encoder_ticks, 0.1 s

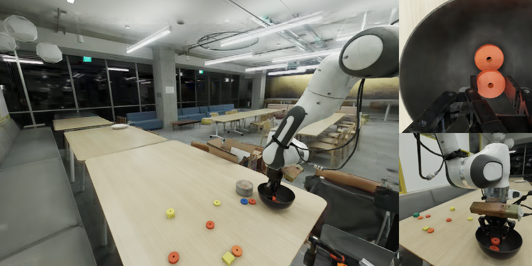R joints -9 14 -14 -144 5 159 -26, 423 -192 36, -1 -3 -100, 3 100 -3, 36. Camera 168 558 547, 70 -68 -24, -70 -72 -1
1940,2211,1894,407,2108,3861,1752,36

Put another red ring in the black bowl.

1924,2210,1912,415,2136,3851,1721,0
